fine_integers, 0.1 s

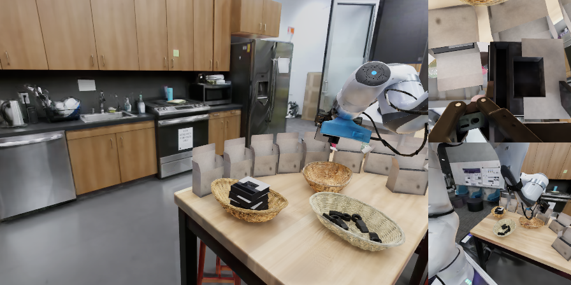R 623 -281 209, 61 -52 -60, 72 68 14, 72. Camera 77 516 423, 84 -45 -31, -47 -88 1
62324,-28103,20882,9568,20142,-2918,7186

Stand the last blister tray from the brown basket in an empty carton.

64835,-28718,20172,6177,20821,-2737,6199
